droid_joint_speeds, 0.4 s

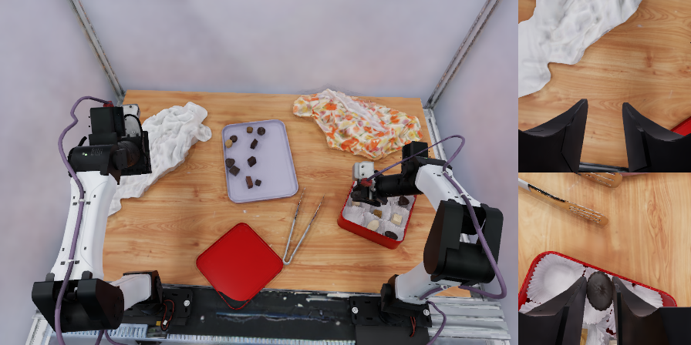R joints -8 90 55 -48 -53 -97, 296 -231 101, 18 78 -60, 97 -6 21, 25. L joints 5 68 71 -54 -1 -1, 288 335 239, 63 7 -77, 12 -99 0, 32. Camera -168 14 976, 51 3 -86, 4 -100 -1

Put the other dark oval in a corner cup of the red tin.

[0.00, 0.03, -0.13, 0.17, 0.00, -0.02, 0.83, 0.00, 0.00, 0.00, 0.00, 0.00, 0.00, 0.64]
